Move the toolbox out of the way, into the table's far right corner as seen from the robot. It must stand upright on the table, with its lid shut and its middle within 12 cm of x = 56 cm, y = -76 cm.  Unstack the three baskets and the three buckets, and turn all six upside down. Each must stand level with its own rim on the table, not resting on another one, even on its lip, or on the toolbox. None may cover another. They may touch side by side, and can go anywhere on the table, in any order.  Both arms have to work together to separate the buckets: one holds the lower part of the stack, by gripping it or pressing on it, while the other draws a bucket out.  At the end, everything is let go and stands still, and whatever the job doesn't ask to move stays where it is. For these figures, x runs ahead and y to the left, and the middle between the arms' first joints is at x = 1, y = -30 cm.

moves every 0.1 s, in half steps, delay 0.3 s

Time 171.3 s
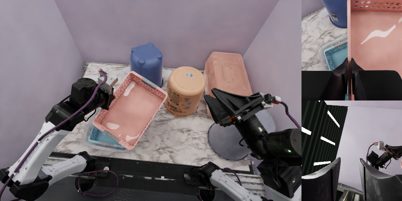C558 R543589314451473582485596523037 L464651353546544577582511444006

L577468526542506508495
L576466524543504506495
L579468518544504507495
L580470514546504508495
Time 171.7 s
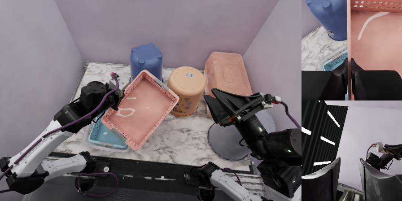C558 R543589314451473582485596523037 L477648353553535577576522438006

L575472511543502509495
L575476506545502510495
L574478504547502511495
L563484502543500509495
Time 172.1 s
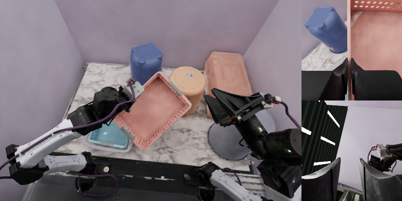C558 R543589314451473582485596523037 L489645351559526576568534435006

L567488497546500513495
L566490494548500514495
L550490497541496512495
L550496494542498515495
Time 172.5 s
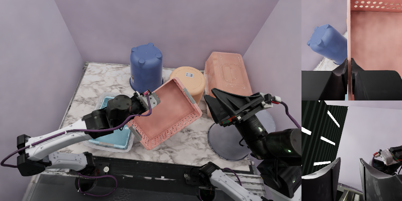C558 R543589314451473582485596523037 L502645348565518574560549436006

L551500492546498517495
L558506488551500523495
L564516482552502526495
L560522484554502527495
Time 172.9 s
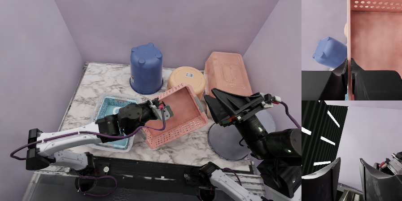C558 R543589314451473582485596523037 L513646344568511572551564442006

L555520488557500526495
L552518493557500526495
L552518493557500526495
L550522497558500524495
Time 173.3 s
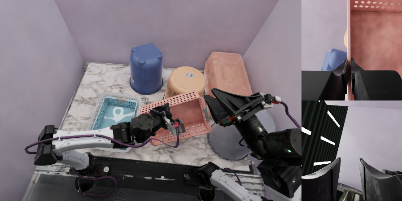C558 R543589314451473582485596523037 L526652339573507568534583455006

L550526497558502524495
L549534499558502524495
L549538499558504524495
L545538498555504520495
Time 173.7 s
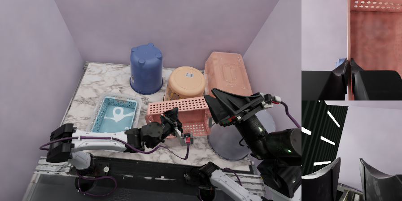C558 R543589314451473582485596523037 L535657338576503565521594472006

L540538498553506519495
L531536499548504514495
L522536499542502511495
L510534499534500506495
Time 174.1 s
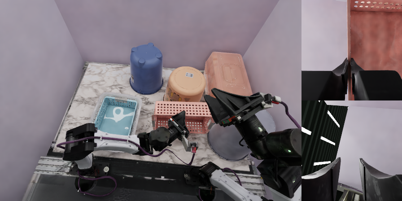C558 R543589314451473582485596523037 L544667337579500562506600493006

L503536499529498503495
L492538502522498499495
L487538502517496498495
L482540499514496496495
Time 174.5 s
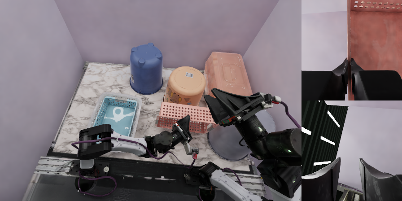C558 R543589314451473582485596523037 L550675336582497557498600507006

L481538496511494497495
L480534479507494495495
L479532465506494497495
L477538452503492499495
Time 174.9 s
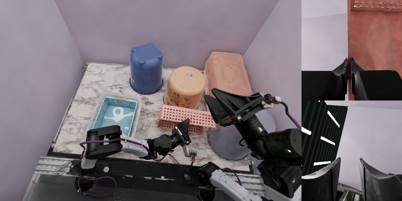C558 R543589314451473582485596523037 L551683336583496556497599511006

L479544441501492503495
L476550449499490506505
L474558462496490507500
L473566475495488509500
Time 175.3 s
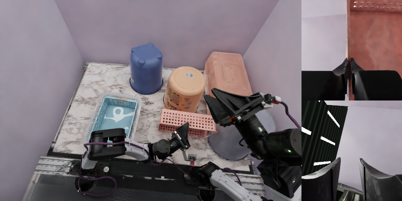C558 R543589314451473582485596523037 L551685329583492555502599512006

L473574479492488509500
L473580479490488513509
L475588476486490515500
L475594476485490517514
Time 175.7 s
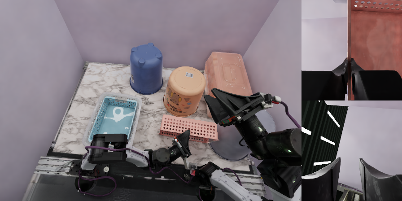C558 R543589314451473582485596523037 L551686322583490555505599512006

L474600478484492519500
L474606480486490520506
L473602482486490520500
L472610484485490521505
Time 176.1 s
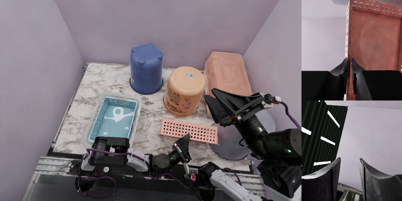C558 R543589314451473582485596523037 L551688317583491556507600507015

L470618487485488526507
L469622489484488528520
L468620488485488526514
L467624485485488526525
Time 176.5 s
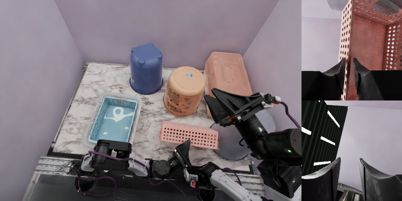C558 R543589314451473582485596523037 L551693310584493553509600499024

L466624483486488524515
L464618479486488520520
L466610475486488515510
L465598480482488515507
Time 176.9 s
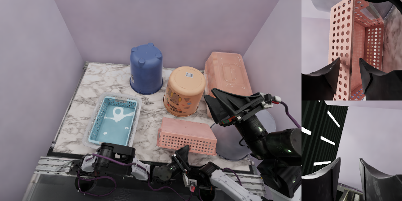C558 R543589314451473582485596523037 L551705306584503554503599490052

L467586485480486514500
L468562491472486512500
L471548495466486510500
L474534494463488511500
